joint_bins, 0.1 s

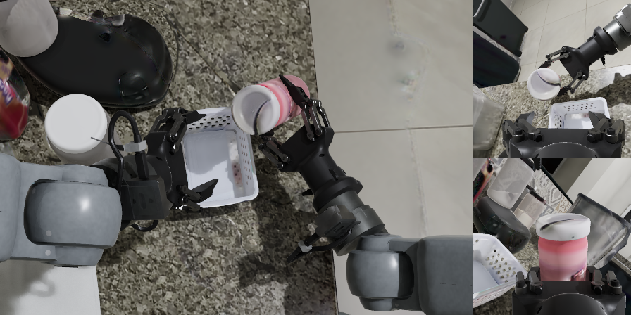R joints -15 46 -81 90 23 11 55, 537 -69 107, 89 44 -9, 40 -67 62, 64. L joints 134 55 -67 -122 -62 20 -24, 430 19 182, 50 -49 -72, -85 -12 -50, 88. Camera 113 -1 1072, 32 -2 -95, -5 -100 0

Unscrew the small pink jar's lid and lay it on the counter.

130 128 125 129 119 120 130 66 130 128 128 125 132 130 116 255
